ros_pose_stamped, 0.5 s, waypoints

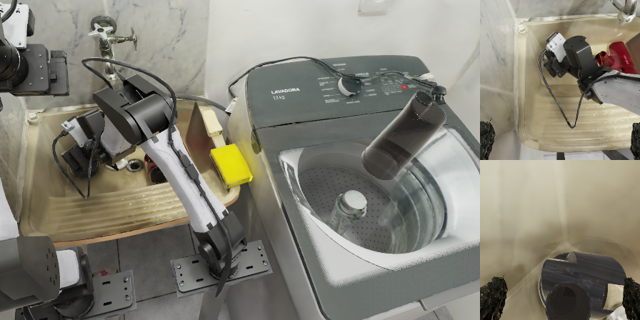R 467 152 109, 57 50 -65, 66 -75 0, 82. L 249 144 530, 58 -5 -81, -8 -100 0, 94. Camera -249 1 921, 57 -29 -77, -29 -95 14
right_pose: {position: {x: 0.4668, y: 0.1518, z: 0.1090}, orientation: {x: -0.849, y: -0.323, z: -0.391, w: 0.147}}
right_gripper: {position: 0.0822}
left_pose: {position: {x: 0.2488, y: 0.1443, z: 0.5302}, orientation: {x: 0.951, y: -0.037, z: 0.306, w: 0.013}}
left_gripper: {position: 0.0939}

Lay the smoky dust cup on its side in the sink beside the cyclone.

right_pose: {position: {x: 0.4430, y: 0.1242, z: 0.1321}, orientation: {x: -0.853, y: -0.317, z: -0.392, w: 0.133}}
right_gripper: {position: 0.0940}
left_pose: {position: {x: 0.2487, y: 0.1441, z: 0.5300}, orientation: {x: 0.951, y: -0.036, z: 0.306, w: 0.013}}
left_gripper: {position: 0.0940}
